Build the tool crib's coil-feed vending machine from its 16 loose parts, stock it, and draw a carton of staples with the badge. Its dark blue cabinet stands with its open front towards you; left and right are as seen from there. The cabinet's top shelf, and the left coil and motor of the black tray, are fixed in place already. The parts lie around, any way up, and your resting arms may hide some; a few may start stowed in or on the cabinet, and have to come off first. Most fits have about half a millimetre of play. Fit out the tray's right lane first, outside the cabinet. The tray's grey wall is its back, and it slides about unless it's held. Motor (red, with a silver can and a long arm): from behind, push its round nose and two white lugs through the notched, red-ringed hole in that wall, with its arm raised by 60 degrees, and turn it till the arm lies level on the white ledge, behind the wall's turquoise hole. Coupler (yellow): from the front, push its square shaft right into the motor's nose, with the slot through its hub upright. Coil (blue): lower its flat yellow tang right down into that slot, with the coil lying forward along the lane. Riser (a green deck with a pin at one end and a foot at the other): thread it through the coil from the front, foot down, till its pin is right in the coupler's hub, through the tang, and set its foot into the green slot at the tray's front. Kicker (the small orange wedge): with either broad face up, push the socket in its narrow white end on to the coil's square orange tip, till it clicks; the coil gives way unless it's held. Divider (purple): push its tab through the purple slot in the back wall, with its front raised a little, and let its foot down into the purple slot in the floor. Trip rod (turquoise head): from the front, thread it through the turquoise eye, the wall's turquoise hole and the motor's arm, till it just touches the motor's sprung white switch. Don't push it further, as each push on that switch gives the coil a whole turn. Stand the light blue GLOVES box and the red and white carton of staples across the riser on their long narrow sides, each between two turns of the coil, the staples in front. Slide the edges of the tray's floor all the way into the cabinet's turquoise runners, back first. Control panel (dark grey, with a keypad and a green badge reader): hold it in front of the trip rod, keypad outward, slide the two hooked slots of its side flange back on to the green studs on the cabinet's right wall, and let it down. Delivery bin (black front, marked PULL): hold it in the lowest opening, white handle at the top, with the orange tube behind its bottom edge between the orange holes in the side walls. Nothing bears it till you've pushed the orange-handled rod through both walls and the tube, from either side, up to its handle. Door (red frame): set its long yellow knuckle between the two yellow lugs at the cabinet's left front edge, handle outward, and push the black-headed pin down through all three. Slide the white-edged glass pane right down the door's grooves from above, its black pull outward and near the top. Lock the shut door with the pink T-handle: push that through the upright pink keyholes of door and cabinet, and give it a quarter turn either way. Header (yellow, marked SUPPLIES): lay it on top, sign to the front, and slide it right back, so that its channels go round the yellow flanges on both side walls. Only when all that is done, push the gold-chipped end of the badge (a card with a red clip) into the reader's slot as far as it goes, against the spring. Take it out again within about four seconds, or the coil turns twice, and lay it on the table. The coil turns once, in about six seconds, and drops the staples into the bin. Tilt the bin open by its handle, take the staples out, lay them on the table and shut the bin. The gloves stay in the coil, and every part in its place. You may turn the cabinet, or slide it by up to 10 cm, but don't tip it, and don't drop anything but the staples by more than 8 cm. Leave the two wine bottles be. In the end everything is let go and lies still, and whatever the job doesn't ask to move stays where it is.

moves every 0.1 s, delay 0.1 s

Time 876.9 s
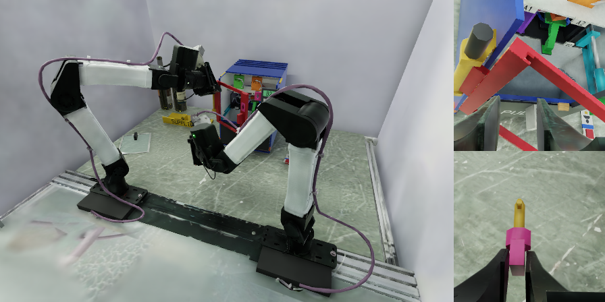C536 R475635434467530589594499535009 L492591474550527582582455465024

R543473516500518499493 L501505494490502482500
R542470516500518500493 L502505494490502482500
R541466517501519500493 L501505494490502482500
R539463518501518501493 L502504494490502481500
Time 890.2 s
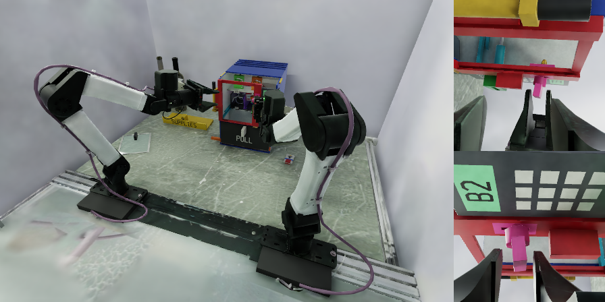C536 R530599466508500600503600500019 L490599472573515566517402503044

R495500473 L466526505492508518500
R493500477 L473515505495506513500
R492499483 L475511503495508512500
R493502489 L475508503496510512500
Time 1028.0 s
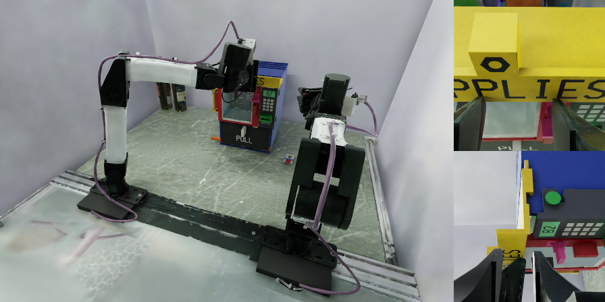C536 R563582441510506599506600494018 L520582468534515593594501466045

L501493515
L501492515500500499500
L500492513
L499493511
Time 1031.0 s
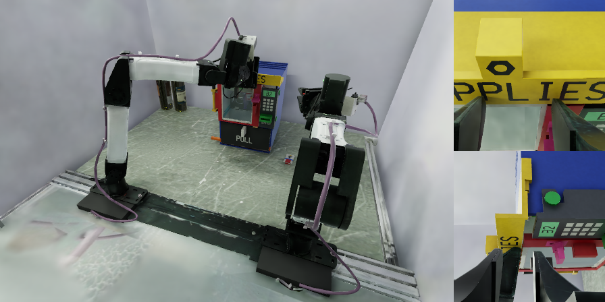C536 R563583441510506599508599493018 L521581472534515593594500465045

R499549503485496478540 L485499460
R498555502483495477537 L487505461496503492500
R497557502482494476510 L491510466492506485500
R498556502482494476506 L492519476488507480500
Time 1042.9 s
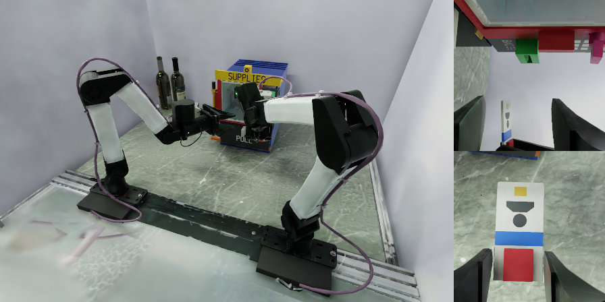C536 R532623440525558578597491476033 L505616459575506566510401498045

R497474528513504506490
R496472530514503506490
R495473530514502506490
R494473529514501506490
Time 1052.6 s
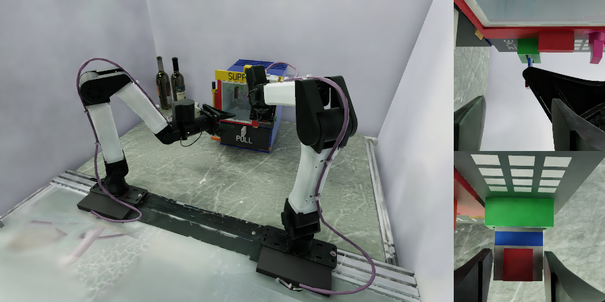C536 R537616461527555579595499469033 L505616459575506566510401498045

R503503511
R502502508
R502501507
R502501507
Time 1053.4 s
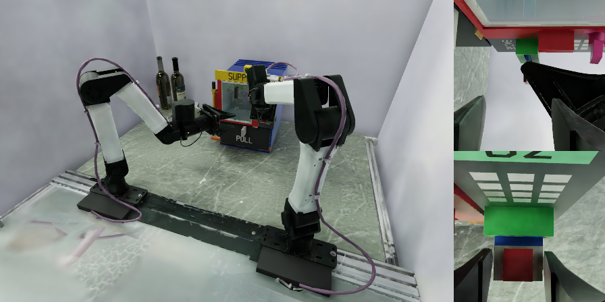C536 R537617462526555579595499469033 L505616459575506566510401498045

R498501495
R496501488
R494502482
R493502477
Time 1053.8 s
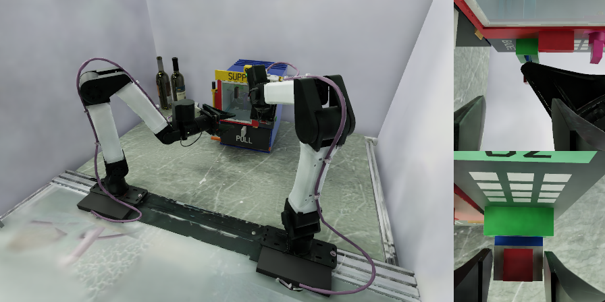C536 R537617462526555579595499469033 L505616459575506566510401498045

R492502474
R492502472
R492503471
R493504475
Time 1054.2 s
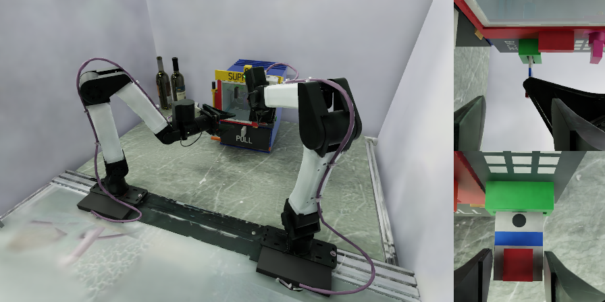C536 R535616457526553580595500469033 L505616459575506566510401498045

R494506476
R494509477
R494511476496500499490
R494512475496500499490
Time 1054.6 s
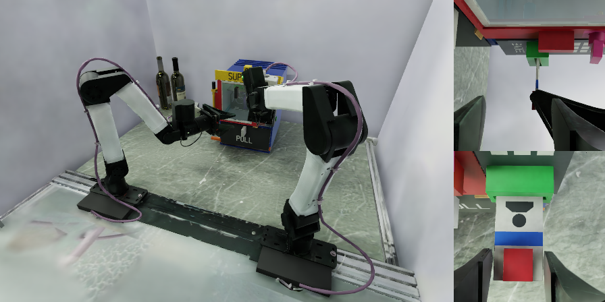C536 R534614454527551581595501468033 L505616459575506566510401498045

R494512476496500499490
R494513476496500499490
R494513477495500499490
R495513480495500499490
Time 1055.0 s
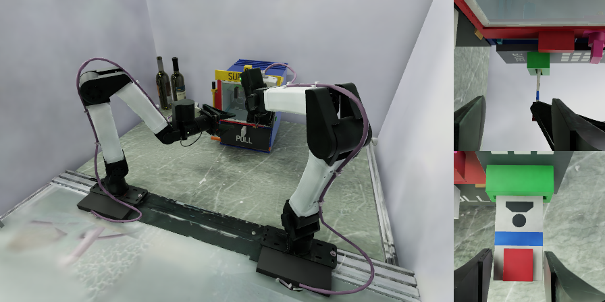C536 R533614451527551582595501468033 L505616459575506566510401498045

R497513482495500499490
R498513484495499499490
R498513484495499499490
R498513484495499499490
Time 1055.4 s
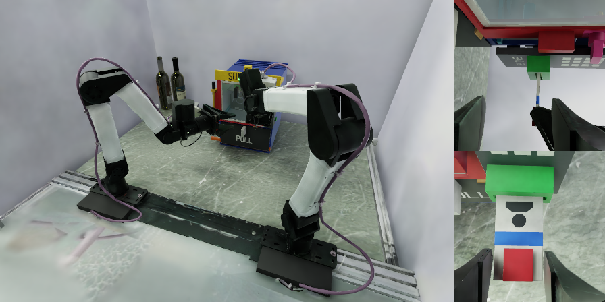C536 R533613450528551582595501467033 L505616459575506566510401498045

R498513484495499499490
R499512486495499499490
R502509491496500498490
R503507496497501499490
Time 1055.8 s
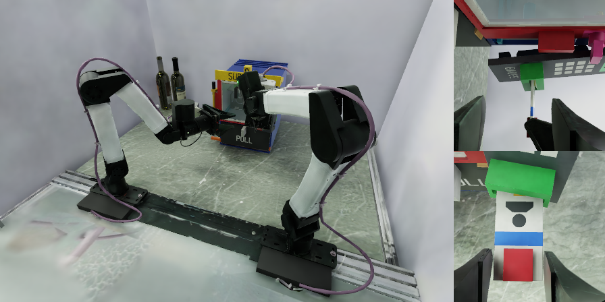C536 R532615447526553581595500469033 L505616459575506566510401498045

R502504498
hold
hold
hold
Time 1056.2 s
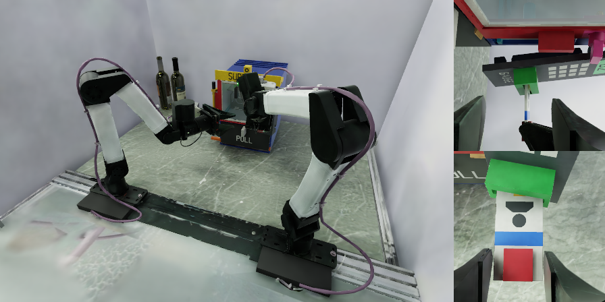C536 R532617446527554579595499468033 L505616459575506566510401498045

hold
hold
hold
hold
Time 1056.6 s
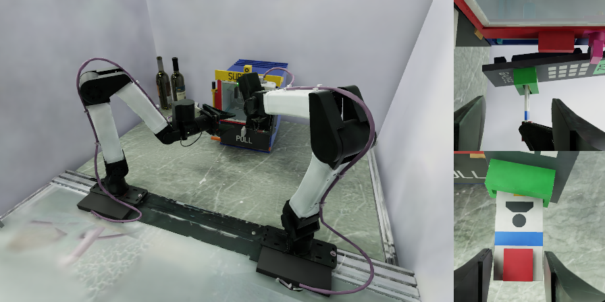C536 R532617446527554579595499468033 L505616459575506566510401498045

hold
hold
hold
hold
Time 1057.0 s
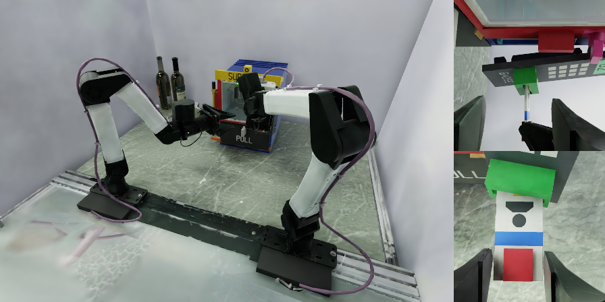C536 R532617446527554579595499468033 L505616459575506566510401498045

hold
hold
hold
hold
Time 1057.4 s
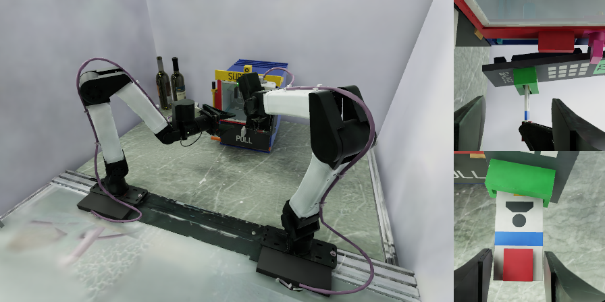C536 R532617446527554579595499468033 L505616459575506566510401498045

hold
hold
hold
hold
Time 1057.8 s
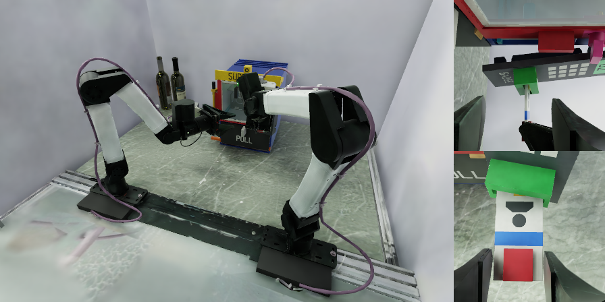C536 R532617446527554579595499468033 L505616459575506566510401498045

hold
hold
hold
hold
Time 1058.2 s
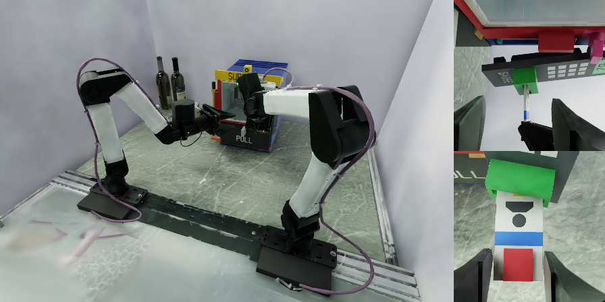C536 R532617446527554579595499468033 L505616459575506566510401498045

hold
hold
hold
hold
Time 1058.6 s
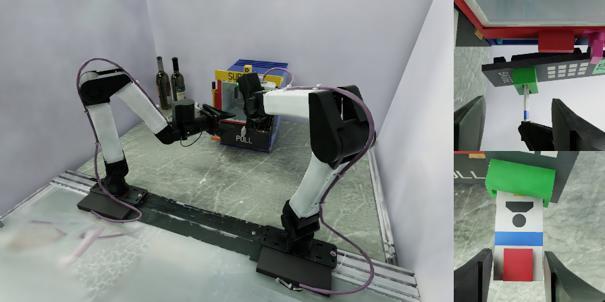C536 R532617446527554579595499468033 L505616459575506566510401498045

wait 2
L509500498499500499500
L517501496497500499500
L526501494496500498500
L530504493494500498500
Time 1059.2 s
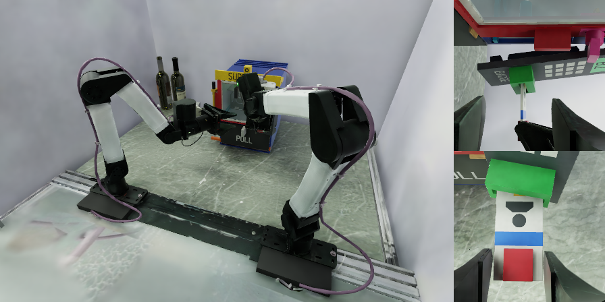C536 R532617446527554579595499468033 L508615459576505565509400497045

L529508495493499499500
L527510496492499500500
L525511497492499501500
L522512497492499501500
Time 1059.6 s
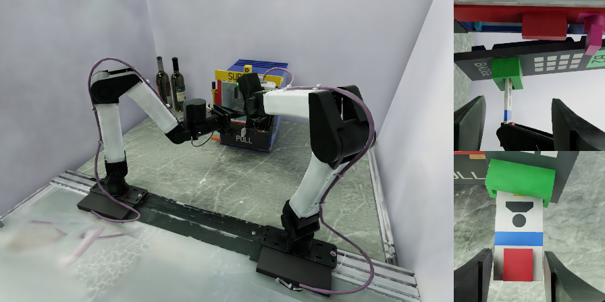C536 R532617446527554579595499468033 L517614456577504564505400501045

L519513497493499502500
L512514498494499502500
L510514499495499502500
L509513499495499502500
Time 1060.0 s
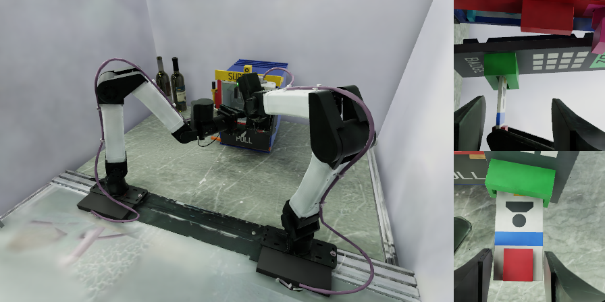C536 R532617446527554579595499468033 L522614455577506563503400505045

L512512499496499502500
L512511498496499502500
L512512498496499502500
L511513498496499503500
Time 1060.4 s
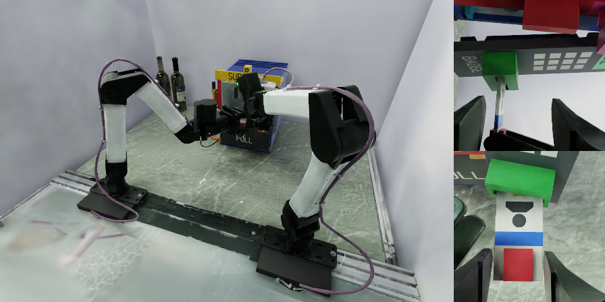C536 R532617446527554579595499468033 L525614455577506563502400506045

L508513499496499503500
L505513499497499503500
L503512500497499503500
L502512500497499503500
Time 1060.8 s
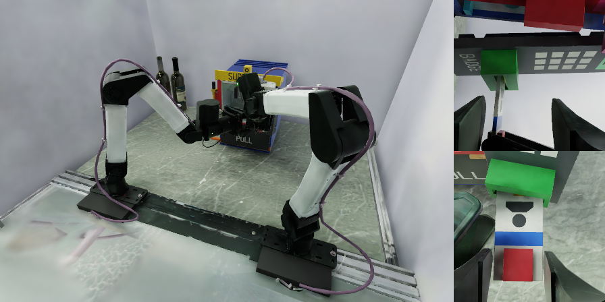C536 R532617446527554579595499468033 L527614454577507563502400508045

L503512500497499503500
L503512500497499503500
L502511500498499503500
L501508500
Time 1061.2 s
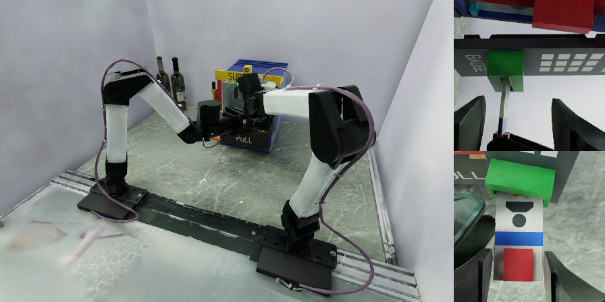C536 R532617446527554579595499468033 L527616454577509563504400509045

L500503500
hold
hold
hold
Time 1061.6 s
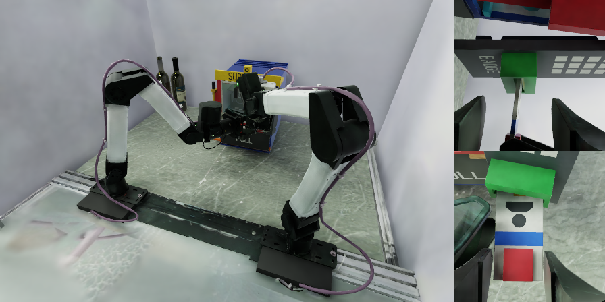C536 R532617446527554579595499468033 L527617454576511564505401510045

hold
L503499502
L506500504
L508501507
L509503508
L507503508
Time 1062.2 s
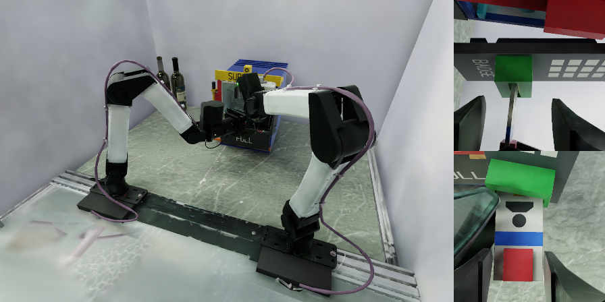C536 R532617446527554579595499468033 L529617455576510564505401510045

L507503507
L505502506
L505503507499501500500
L505503509
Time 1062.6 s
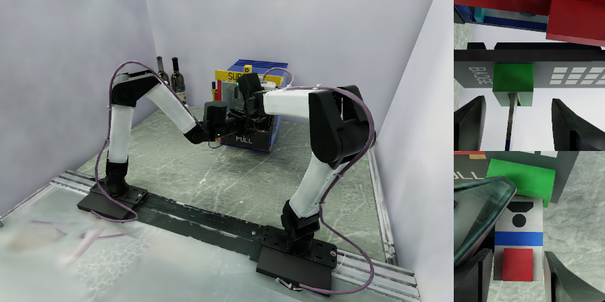C536 R532617446527554579595499468033 L532617456576510564504401510045

L504503509
L502503508
L500503506
L499502505
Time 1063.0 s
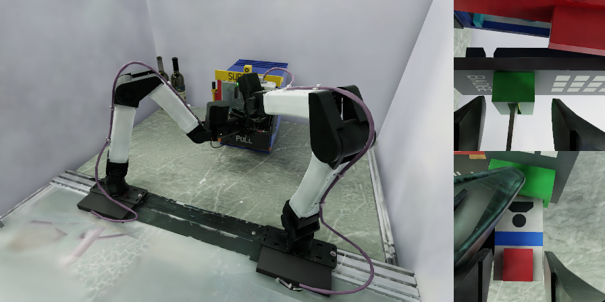C536 R532617446527554579595499468033 L533618457576510564504401510045

L498502505
L498502505
L498501505
L498502505
L499502503
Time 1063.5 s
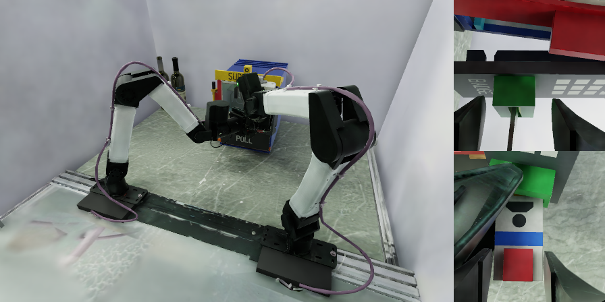C536 R532617446527554579595499468033 L533618458576510564504401511045

hold
hold
hold
hold
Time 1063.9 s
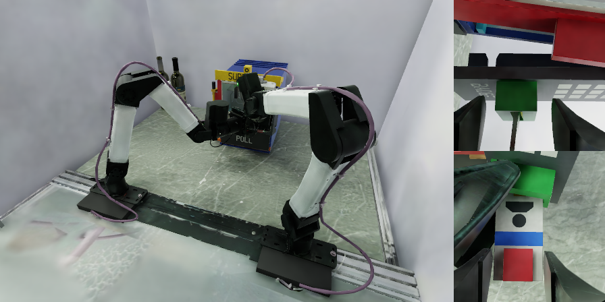C536 R532617446527554579595499468033 L533618459577510563505401511045

hold
L500500500500500500460
L500500500500500500460
L500500500500500500467
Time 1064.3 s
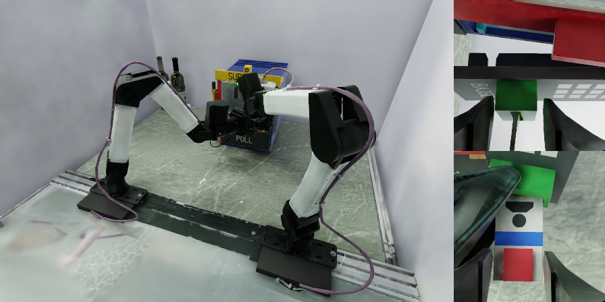C536 R532617446527554579595499468033 L533618459577511563505401511029

L500499500500500500475
L500499500500500500475
L500499500500500500475
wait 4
R498500497
R497499494
R496499491
R495499488
R494499485
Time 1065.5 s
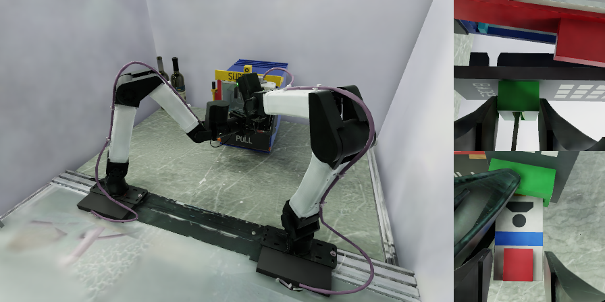C536 R532617446528554579595499468033 L533619459577511563505401511026

R493497484 L500497500
R499496482 L500496500
R504496480 L500495500
R512497476 L500495500
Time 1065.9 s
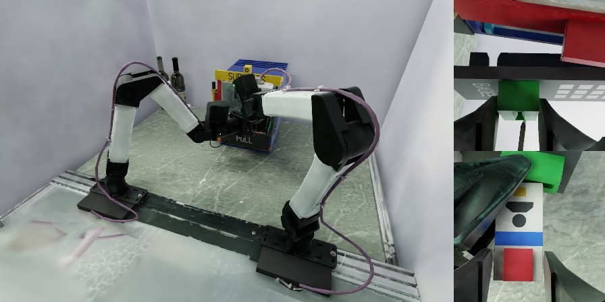C536 R530616443526554580595500469033 L533620459577512563506401512026

R515499474 L500495500
R516500475 L500495500
R513502481497500498490 L500495500
R511503484497500498490 L500495500
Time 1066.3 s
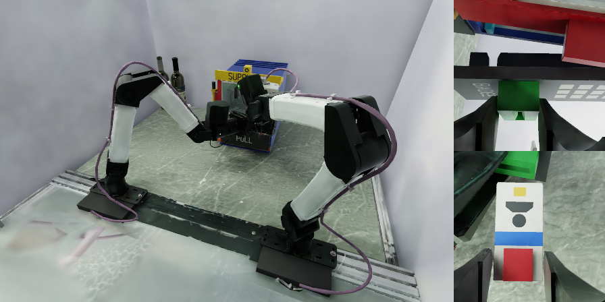C536 R532614438526552581595502468033 L533620459577513563506401512026

R511505486496500498490 L500495500
R512506485496500498490 L500495500
R512504485496500498490 L500495500
R511504485497499498490 L500495500
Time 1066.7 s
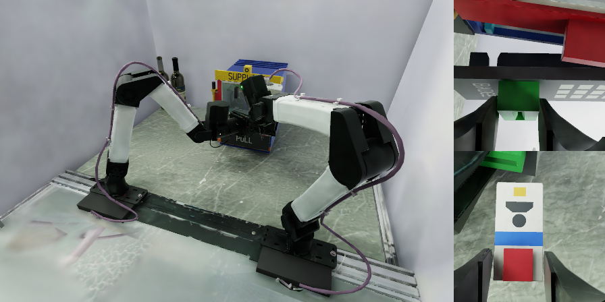C536 R535614435527552581595502468033 L533620459577512563506401512026

R510505485496499498490 L500496500
R509506486496498498490 L500497500
R507505489496498498490 L500498500
R504506491496498498490
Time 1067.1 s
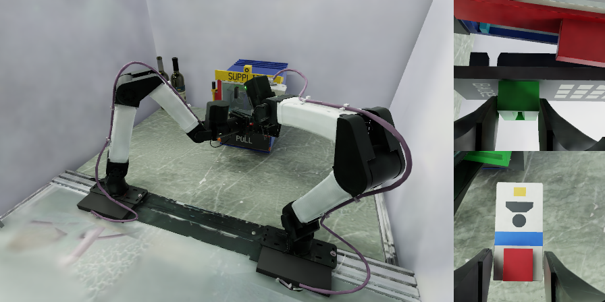C536 R537613433527551581594502467033 L533619459577511563505401511026

R503507493495498498490
R502507493495498498490
R502507493495498498490
R502507494495498498490
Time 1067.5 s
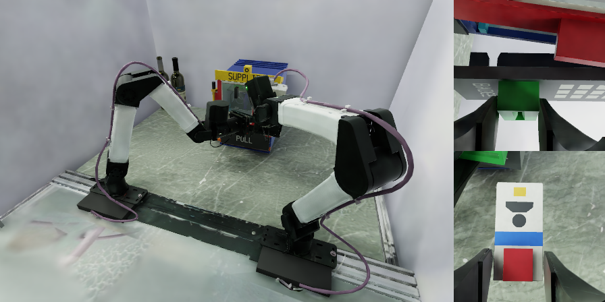C536 R537613433528551581594502467033 L533619459577511563505401511026

R501506494496498499490
R501504496
R500502497
hold
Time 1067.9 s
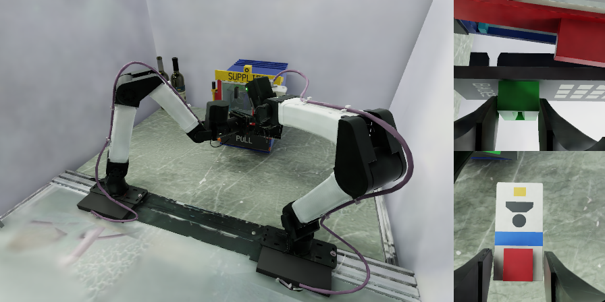C536 R538615431527554580595499468033 L533619459577511563505401511026

hold
hold
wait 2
R503495503507503504490
R505490506513506509490
